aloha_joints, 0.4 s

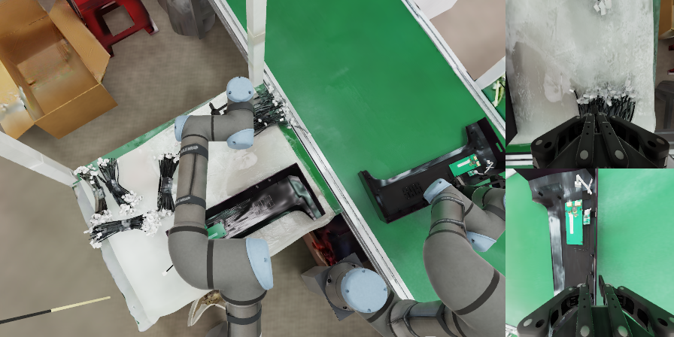R joints -161 -102 -129 -32 105 -335, 88 -733 43, 29 -2 -96, -95 10 -29, 22. L joints -119 -142 -55 -72 90 -117, 645 -237 52, 0 0 -100, 100 -4 0, 2. Camera 216 -30 1421, 20 -11 -97, -49 -87 0
[-2.074, -2.487, -0.962, -1.265, 1.567, -2.034, 0.03, -2.819, -1.788, -2.249, -0.558, 1.836, -5.843, 0.26]

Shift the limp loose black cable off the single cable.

[-2.056, -2.523, -0.943, -1.251, 1.567, -2.182, 0.00, -2.820, -1.789, -2.247, -0.559, 1.836, -5.845, 0.30]
